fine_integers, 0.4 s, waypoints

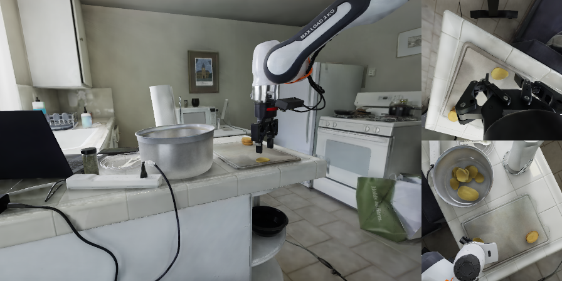R 584 31 50, 0 -1 -100, 0 100 -1, 73. Camera 219 692 243, 67 -71 -21, -73 -68 -3
58439,3096,5007,49,-31377,143,7348

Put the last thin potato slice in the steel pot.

59340,3085,801,-87,-31394,142,7364
